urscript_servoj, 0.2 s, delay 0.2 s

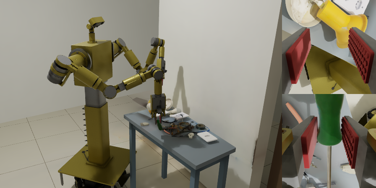R joints -36 103 -125 58 33 -104 -79, 560 -165 108, -3 19 -98, -86 -50 -7, 25. L joints -129 -93 93 -120 -44 141 -36, 433 310 214, 11 -45 -89, -15 -89 43, 40. Camera 995 -1674 873, -32 88 -34, 94 35 0
servoj([-0.6200, 1.7908, -2.1775, 1.0135, 0.5682, -1.8091, -1.3810]) # right
rq_move(179) # right
servoj([-2.2528, -1.6201, 1.6289, -2.0902, -0.7683, 2.4621, -0.6254]) # left
rq_move(131) # left

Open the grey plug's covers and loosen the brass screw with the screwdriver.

servoj([-0.6152, 1.7654, -2.1825, 1.1065, 0.6711, -1.8643, -1.0381]) # right
rq_move(255) # right
servoj([-2.2539, -1.5804, 1.6211, -2.0967, -0.9253, 2.3463, -0.4929]) # left
rq_move(128) # left
